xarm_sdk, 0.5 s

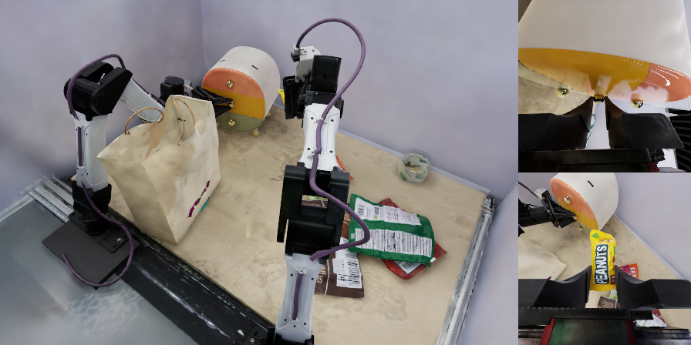R 475 -16 279, 58 69 -44, 76 -65 -1, 44. L 526 269 140, 95 -24 -21, 21 -3 98, 22. Camera -184 -364 819, 56 39 -73, 58 -82 0
right.set_servo_cartesian([475.0, -16.4, 278.7, -178.6, -63.8, 48.5])
right.set_gripper_position(426)
left.set_servo_cartesian([525.9, 268.8, 139.8, 102.1, 1.4, 76.4])
left.set_gripper_position(214)

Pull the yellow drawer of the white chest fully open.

right.set_servo_cartesian([475.0, -16.4, 278.6, -178.5, -63.9, 48.3])
right.set_gripper_position(343)
left.set_servo_cartesian([515.0, 332.3, 134.7, 107.0, 0.7, 85.4])
left.set_gripper_position(0)
